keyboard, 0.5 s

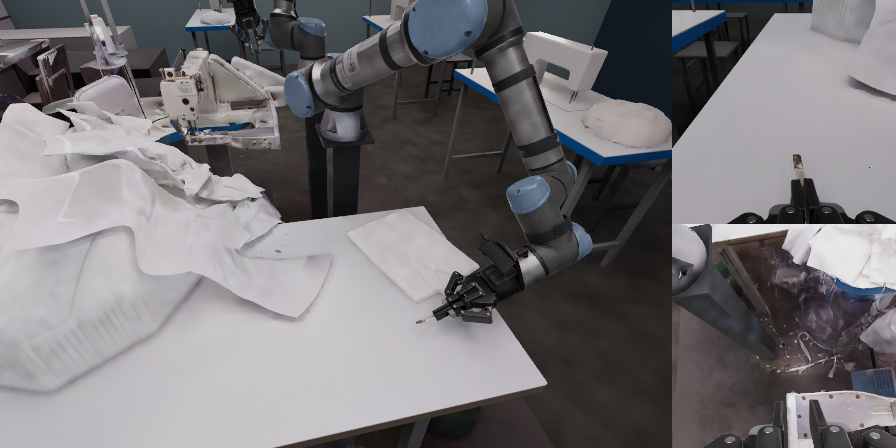R -275 282 1311, 20 91 -37, -98 15 -14, 21. L 218 601 459, -86 43 -26, -29 0 96, 5. Camera 616, 0 62 78, 100 0 0

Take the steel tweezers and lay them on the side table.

L> a2 f22 x5
